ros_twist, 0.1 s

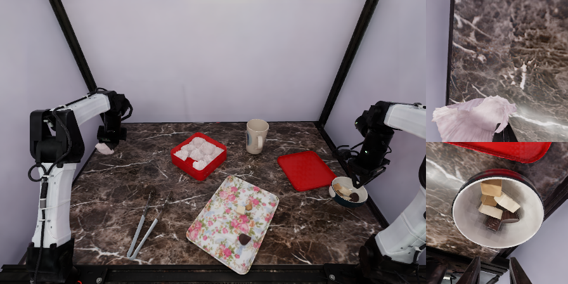R 246 -471 115, -17 -5 -98, 43 -90 -3, 32. L 467 432 79, 5 34 -94, 25 -91 -32, 3. Camera -171 -3 652, 76 1 -65, 0 -100 -1

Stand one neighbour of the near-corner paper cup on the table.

right_twist: {linear: {x: 0.000, y: 0.000, z: 0.000}, angular: {x: 0.00, y: 0.00, z: 0.00}}
right_gripper: {position: 0.031}
left_twist: {linear: {x: 0.015, y: 0.040, z: -0.086}, angular: {x: -0.19, y: -0.11, z: 0.07}}
left_gripper: {position: 0.003}
